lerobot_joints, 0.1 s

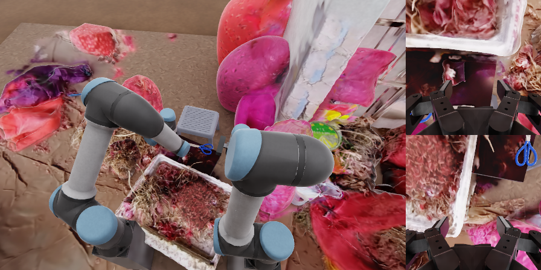R joints -182 -78 140 -154 -87 -80, 386 -165 593, 3 5 -100, 98 -20 2, 70. L joints -208 -45 113 -157 -90 168, 543 158 455, -1 0 -100, 29 96 0, 67. Camera -171 -45 1630, 57 2 -82, 8 -100 3
{"right_j1.pos": -181.9, "right_j2.pos": -77.6, "right_j3.pos": 139.8, "right_j4.pos": -153.9, "right_j5.pos": -86.7, "right_j6.pos": -80.3, "right_grip.pos": 83, "left_j1.pos": -208.3, "left_j2.pos": -44.9, "left_j3.pos": 112.7, "left_j4.pos": -157.1, "left_j5.pos": -90.4, "left_j6.pos": 168.4, "left_grip.pos": 78}

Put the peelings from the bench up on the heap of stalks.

{"right_j1.pos": -190.5, "right_j2.pos": -81.3, "right_j3.pos": 143.7, "right_j4.pos": -152.8, "right_j5.pos": -88.2, "right_j6.pos": -89.5, "right_grip.pos": 83, "left_j1.pos": -213.4, "left_j2.pos": -40.8, "left_j3.pos": 111.6, "left_j4.pos": -159.6, "left_j5.pos": -90.0, "left_j6.pos": 169.0, "left_grip.pos": 79}
